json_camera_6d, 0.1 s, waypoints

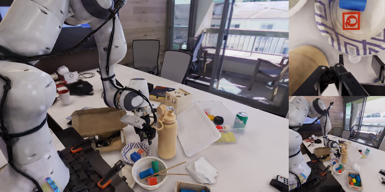R 9 242 877, 11 95 30, -76 -12 64, 51. Camera 652, -2 -90 -44
{"arm": {"position": [0.009, 0.242, 0.877], "rotation": [-0.646, 0.298, -0.702, -0.755, -0.119, 0.645], "gripper": 0.051}}

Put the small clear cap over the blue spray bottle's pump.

{"arm": {"position": [0.016, 0.265, 0.891], "rotation": [-0.645, 0.307, -0.700, -0.755, -0.114, 0.646], "gripper": 0.052}}
